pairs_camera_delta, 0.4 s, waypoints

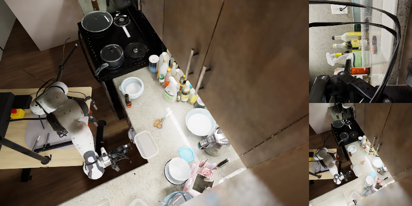R -167 307 1419, 87 -44 22, 0 45 89, 89. Camera 1432, 0 -47 -88

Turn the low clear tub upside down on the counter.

position x=+54 y=-10 z=+12 rotation rx=-1.5 ry=+1.0 rz=+2.0
